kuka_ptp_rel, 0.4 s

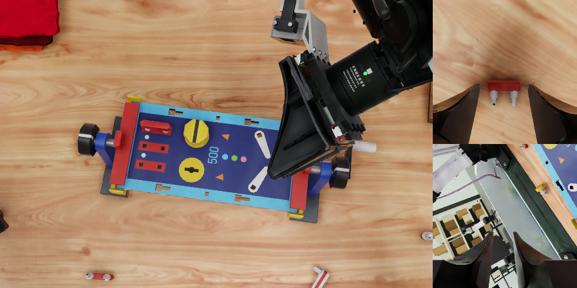R joints 19 112 110 -94 -58 -8, 252 -68 257, -33 78 -53, 22 -48 -85, 24. L joints 16 62 22 -19 -7 -13, 206 376 21, 45 26 -85, 50 -87 0, 62. Camera 148 -1 755, 24 0 -97, 0 -100 0

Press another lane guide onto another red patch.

L: GRIP(0.0)
